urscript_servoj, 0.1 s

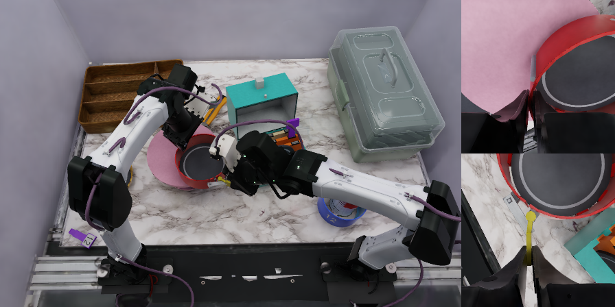R joints 59 82 67 -29 -5 -5, 186 35 177, 28 66 -70, 92 -40 -1, 5. L joints -23 100 93 -69 6 15, 314 172 163, 19 -17 -97, -62 -79 1, 4. Camera -156 38 956, 48 0 -88, -1 -100 -1
servoj([1.0365, 1.4347, 1.1667, -0.5001, -0.0820, -0.0837]) # right
rq_move(240) # right
servoj([-0.3973, 1.7429, 1.6228, -1.2033, 0.0962, 0.2609]) # left
rq_move(244) # left

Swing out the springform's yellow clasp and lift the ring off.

servoj([1.1323, 1.4302, 1.1620, -0.5023, 0.2595, 0.2514]) # right
rq_move(255) # right
servoj([-0.3855, 1.7180, 1.5800, -1.1753, 0.0622, 0.1750]) # left
rq_move(255) # left
